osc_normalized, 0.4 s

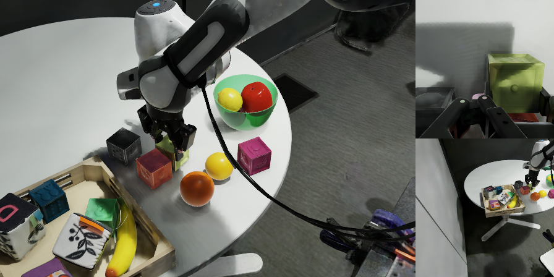R 656 -92 40, -3 0 -100, -100 1 3, 51. Camera 121 525 824, 42 -60 -68, -82 -57 0

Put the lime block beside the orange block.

[-0.004, -0.001, -0.002, -0.001, 0.008, -0.002, -0.52]
